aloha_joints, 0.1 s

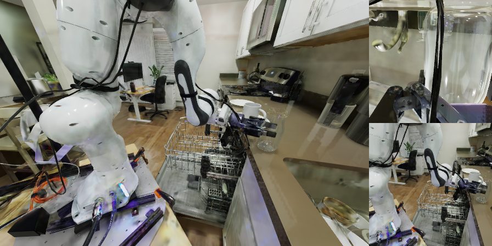R joints -25 16 17 -137 -116 97 154, 527 -311 85, 30 -95 2, 95 30 -1, 74. Camera 29 -418 304, 52 73 -45, 81 -58 0
[-0.443, 0.287, 0.294, -2.396, -2.029, 1.693, 2.694, 0.83]

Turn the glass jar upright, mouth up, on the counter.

[-0.445, 0.309, 0.297, -2.377, -2.016, 1.687, 2.677, 0.38]
